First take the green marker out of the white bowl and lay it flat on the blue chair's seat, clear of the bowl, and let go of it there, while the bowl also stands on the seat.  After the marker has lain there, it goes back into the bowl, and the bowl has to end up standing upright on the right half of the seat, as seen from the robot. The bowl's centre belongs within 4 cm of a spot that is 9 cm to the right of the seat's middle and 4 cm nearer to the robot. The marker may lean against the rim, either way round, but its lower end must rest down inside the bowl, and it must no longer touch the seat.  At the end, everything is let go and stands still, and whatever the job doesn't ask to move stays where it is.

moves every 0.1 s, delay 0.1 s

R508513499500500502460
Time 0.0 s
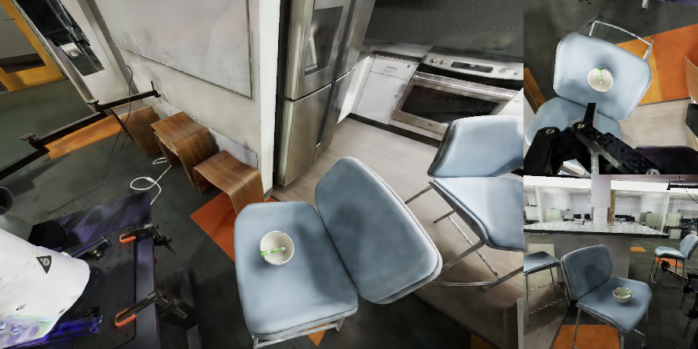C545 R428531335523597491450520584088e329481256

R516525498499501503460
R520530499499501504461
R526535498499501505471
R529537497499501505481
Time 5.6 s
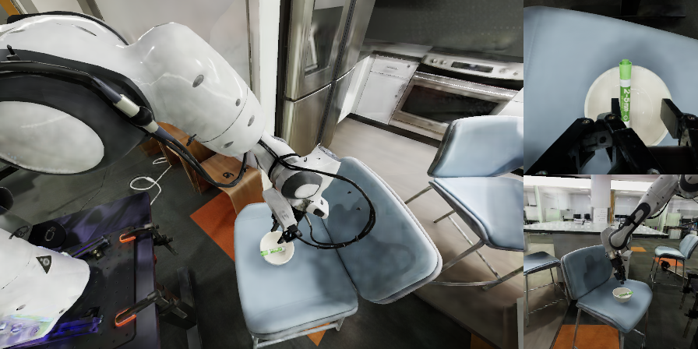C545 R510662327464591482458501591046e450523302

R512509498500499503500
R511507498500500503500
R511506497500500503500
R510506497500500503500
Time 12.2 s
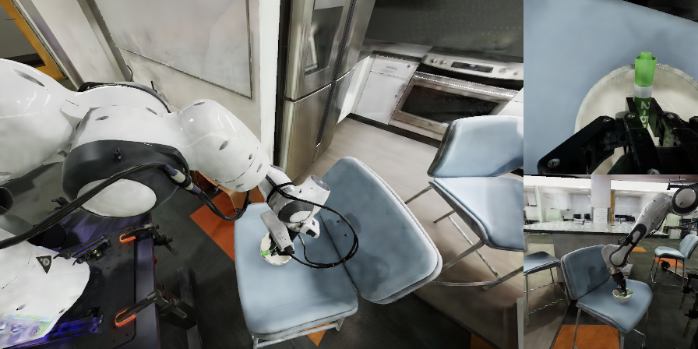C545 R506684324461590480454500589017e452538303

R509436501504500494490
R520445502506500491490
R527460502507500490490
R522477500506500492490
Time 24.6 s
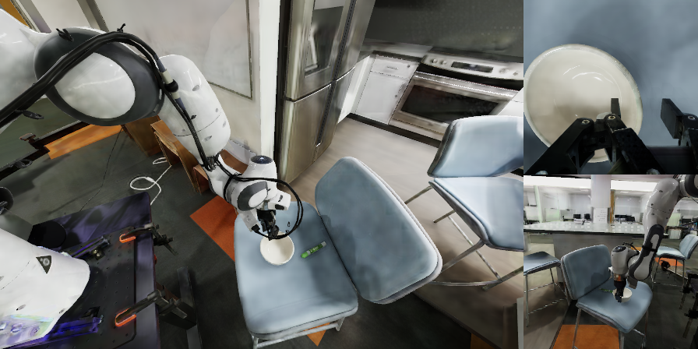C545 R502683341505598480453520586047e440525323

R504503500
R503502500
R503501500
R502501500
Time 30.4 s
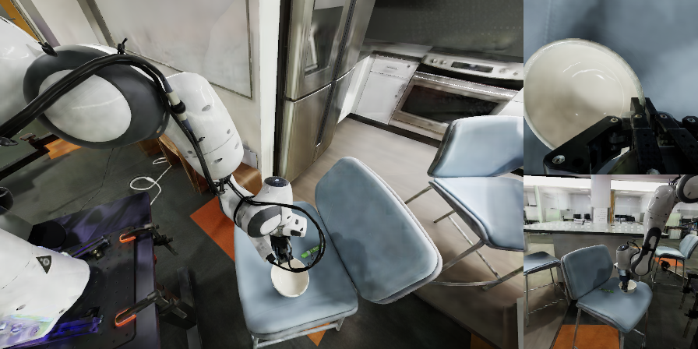C545 R513685315506596473453526584007e446528315

R499500502501501500540
R498500501500501500538
R498500497499501501528
R498499496499501501518
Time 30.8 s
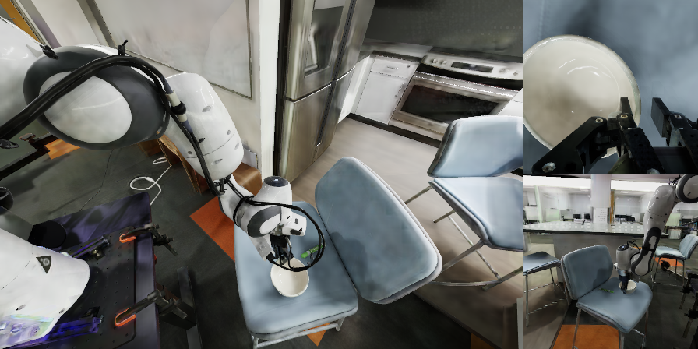C545 R513685316506596474453525584038e446528315

R498499496499501501509
R498499496
R498499497
R498499498
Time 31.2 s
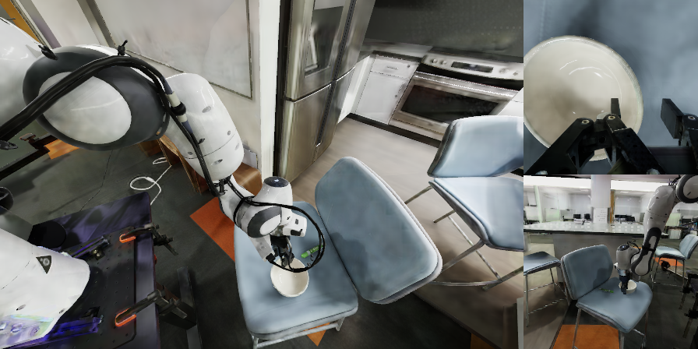C545 R513685316506596474453525585047e446528314

R498499498
R498499498
hold
hold
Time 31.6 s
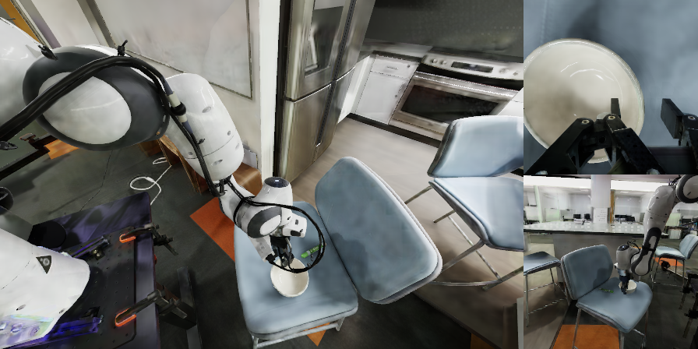C545 R513685315505596474453526585047e446528314

R500483505
R500467510
R508459515502500500500
R514455519504500501500
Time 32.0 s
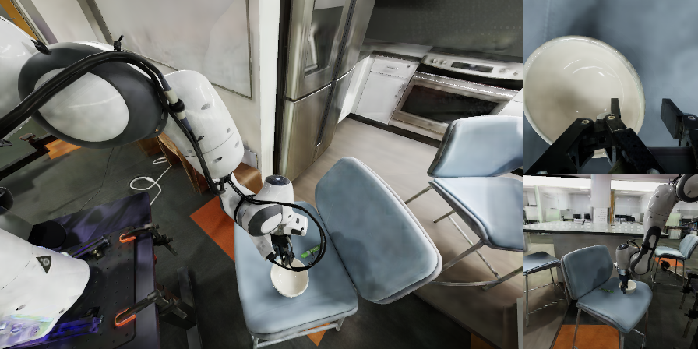C545 R515681317506596474454526585047e446526314

R523466518507500502500
R531480516509501503500
R535492513510501503500
R541500513511501503500
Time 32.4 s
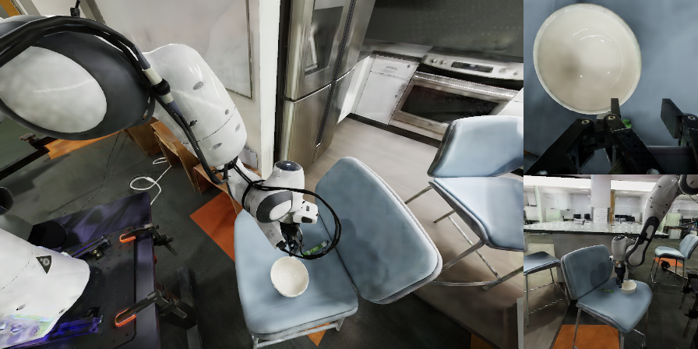C545 R523672322504598480453520586047e447522309

R545507515511501503500
R546511518511501502500
R538513517509500502500
R534514517508500501500
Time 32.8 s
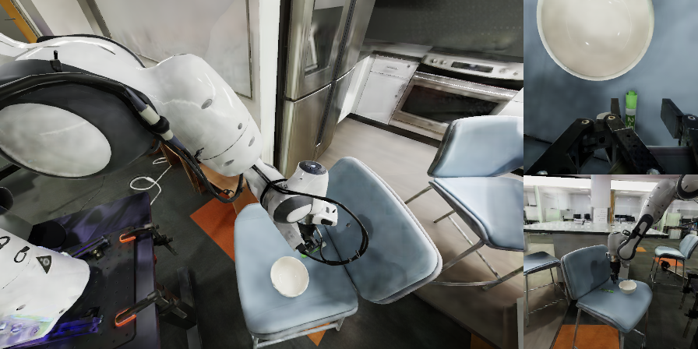C545 R534671324502599489454511588047e451527303

R530513516507500501500
R527512516507500501500
R525510514506500501500
R522509512506500501500
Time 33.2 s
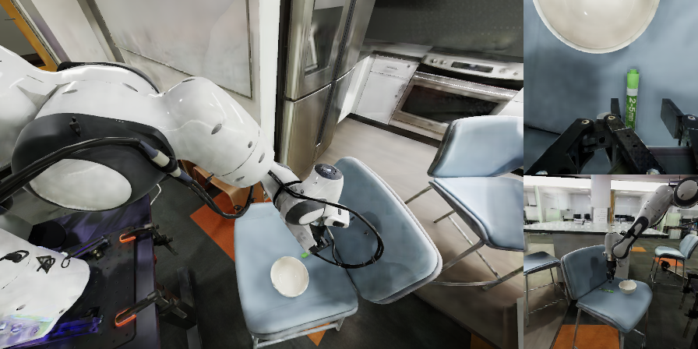C545 R541673326501600494454506588047e453534300

R519509511505500501500
R516508511505500500500
R514508510504500500500
R513508510504500500500
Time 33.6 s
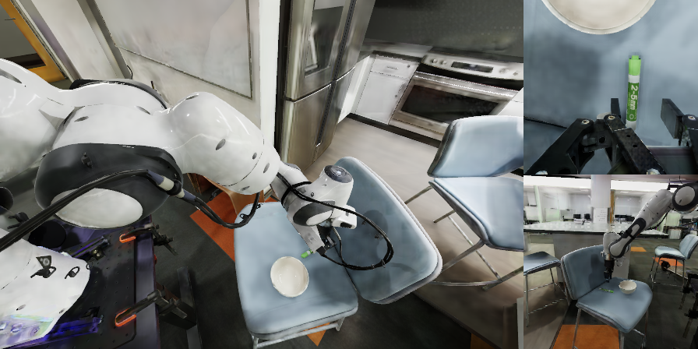C545 R546673328500600496454503589047e454539299

R513507510504500501500
R511507509504500501500
R508506508503500500500
R505506507
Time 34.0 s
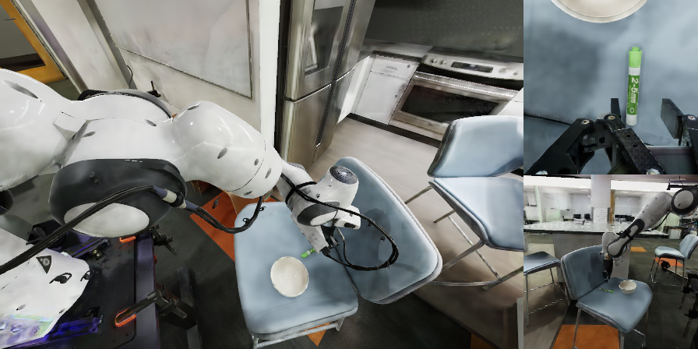C545 R548674328500600498454502589047e454543298

R503506507
R502505507
R502505507
R502504505
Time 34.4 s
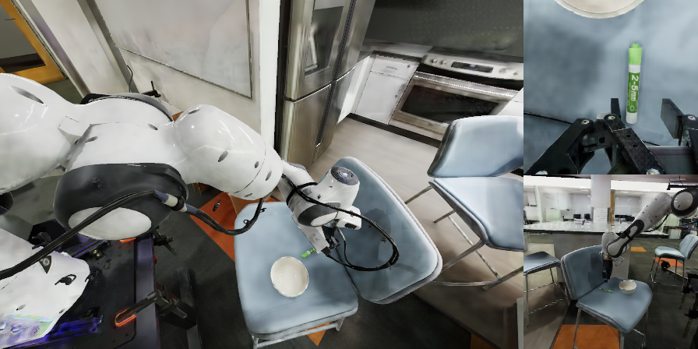C545 R549674329500600499454501589047e454544298

R502503504
R501502502
hold
hold
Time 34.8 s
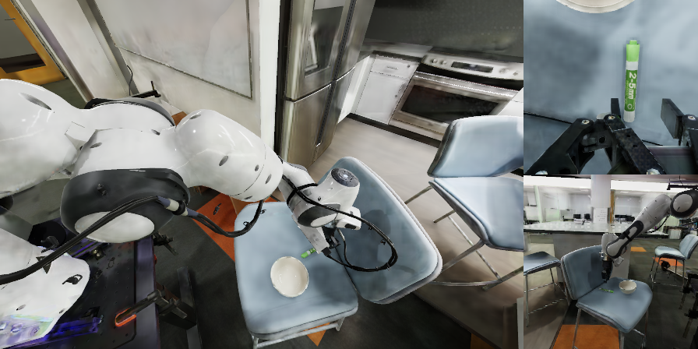C545 R549675330500600500454500589047e454546298

hold
hold
R499514500
R498529499
R499539498
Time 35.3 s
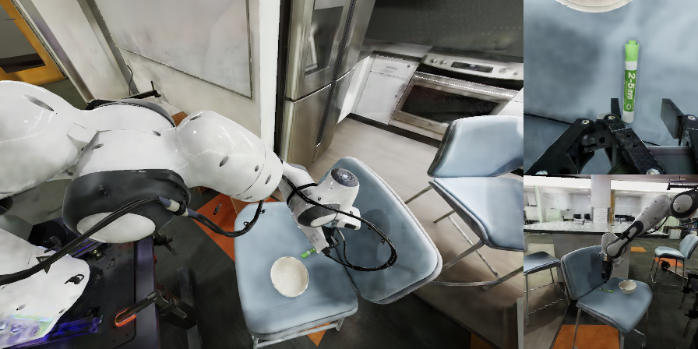C545 R549677330499600500454500589047e454548298

R501535498
R503533499
R505527499
R506522500
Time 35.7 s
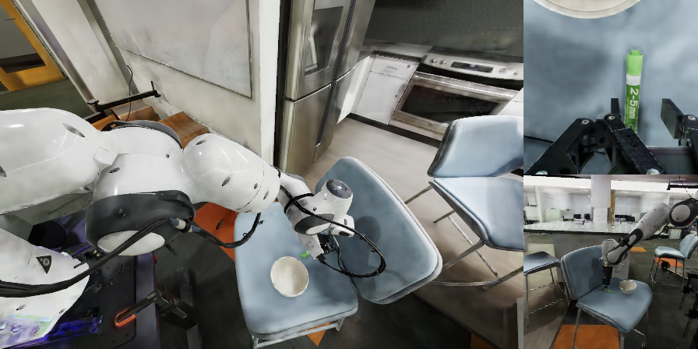C545 R547688330499600500454499589047e453557299

R505519500
R505516500
R505514499
R505512499
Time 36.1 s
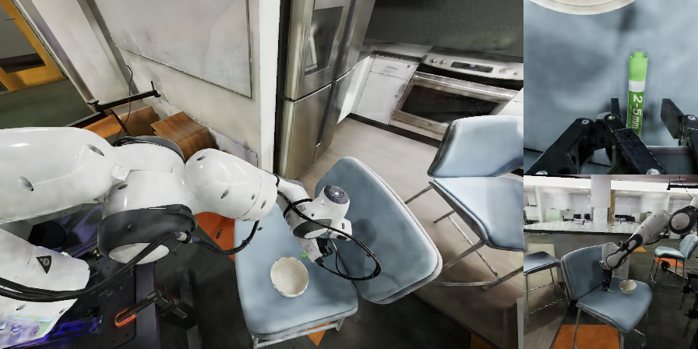C545 R547693330499600500454499589047e451564299

R504511499
R504511499
R503511499
R504508499
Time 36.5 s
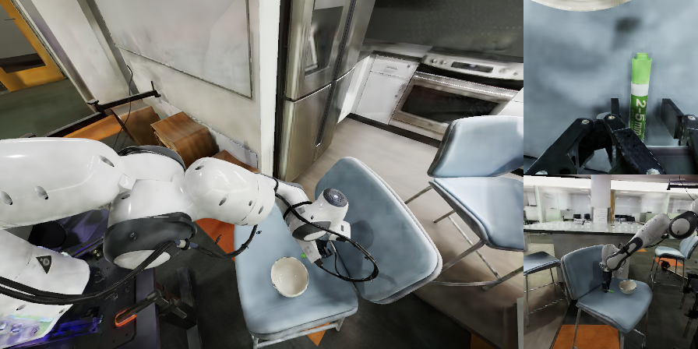C545 R547696330499600500454499589047e450569299

R504505499
R504502499
R503501499
R502502499
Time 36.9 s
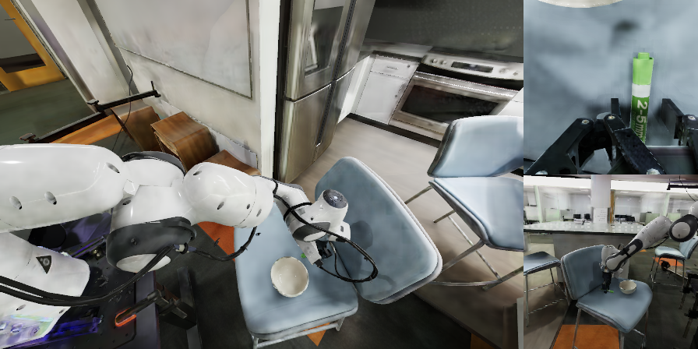C545 R548697330499600500454499589047e449572299

R502502499
R502502499
R502501499
R501501498
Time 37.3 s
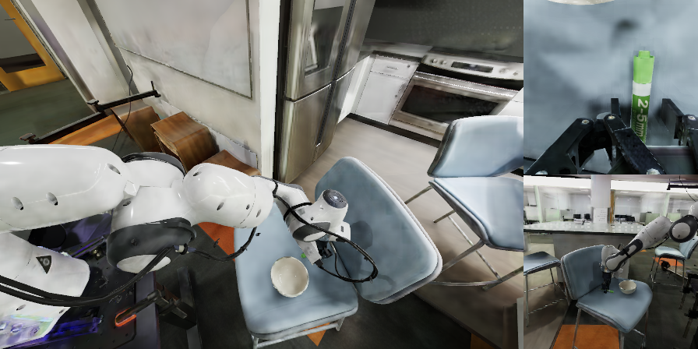C545 R548697330500600500454500589047e449572299

R500501498
R500501498
R500501498
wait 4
R500501499500501500460
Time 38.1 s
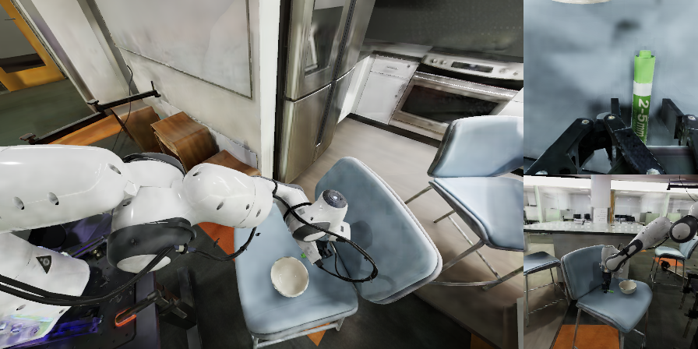C545 R548697330500600500454500589047e449572299

R500501499500501500460
R500501499500500500460
R498503499500500500467
R497504499500500501477
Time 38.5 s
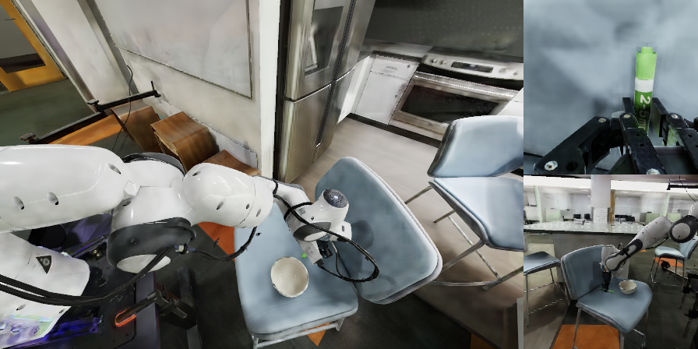C545 R549696330500600500454500589017e449572299

R497504500500500501484
R497503500500500501484
R497503500500500501484e500500500
R497503500
R497503500
R497503500
R497502500
R497484500
R497466500
R496445499498501506490
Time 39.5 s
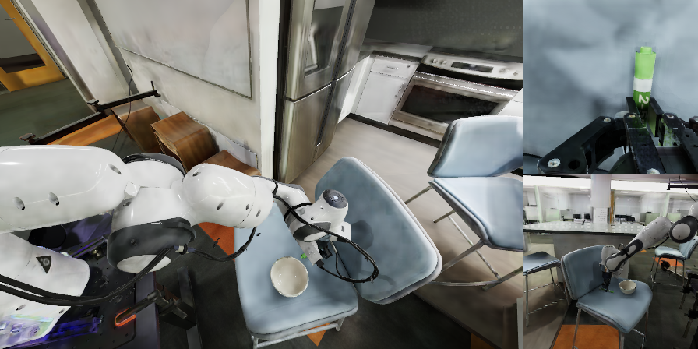C545 R549696330501600500454500589017e450570299

R496425499496501510490
R491416494494502514490
R484417490493502516490
R474432482492503516490
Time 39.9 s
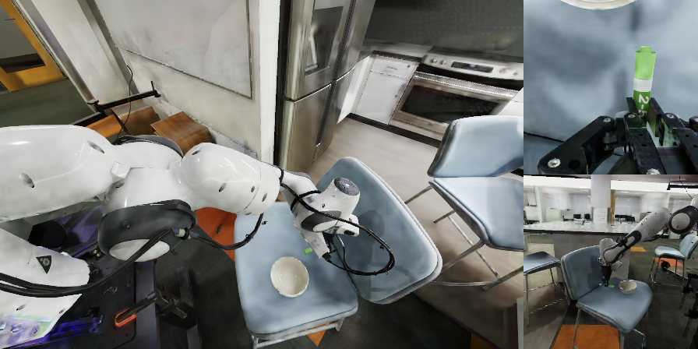C545 R549680328491599496454500589017e452560299

R465447476492503516490
R469463479494503512490
R466473476494503512490
R462478473494503512490
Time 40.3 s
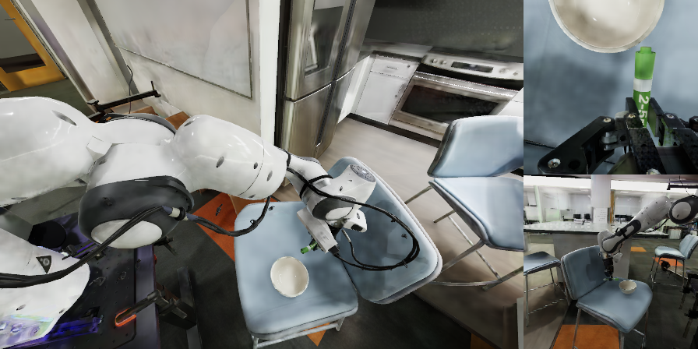C545 R541672322478597489454500589017e454551299

R460479470494503513490
R459478468494503513490
R458476468493503513490
R460475470494502513490
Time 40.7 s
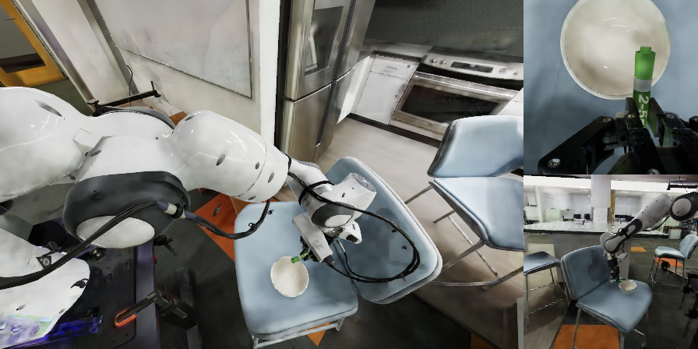C545 R531673312466593484456499590017e454547297

R469474478495502510490
R474475482496501508490
R477475484496501507490
R478475485496500507490
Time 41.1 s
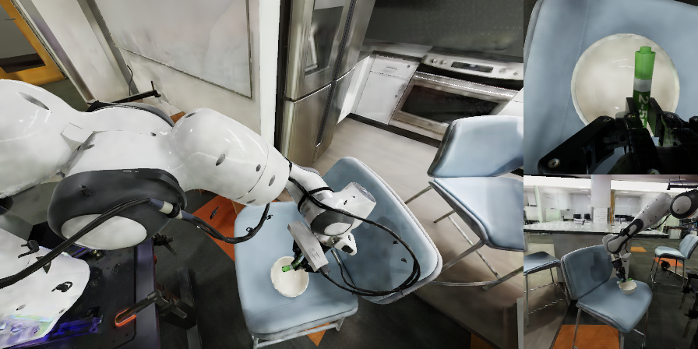C545 R523673306458589481458499591017e454545296

R480476487496500506490
R484476489497500505490
R486476490497500505490
R488476491498500504490
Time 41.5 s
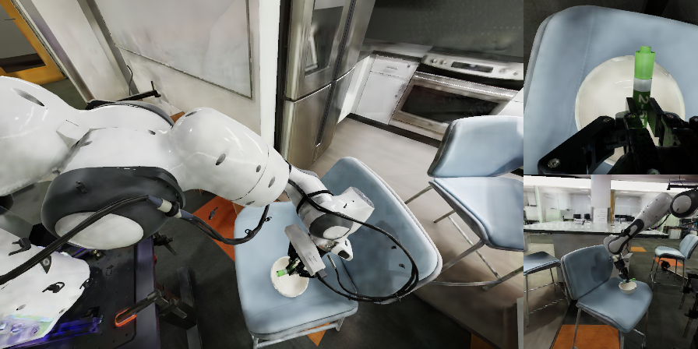C545 R518673302453586479458499591017e455544295

R489476491498500504490
R489476491498500504490
R490476492498499503490
R492476494498499502490
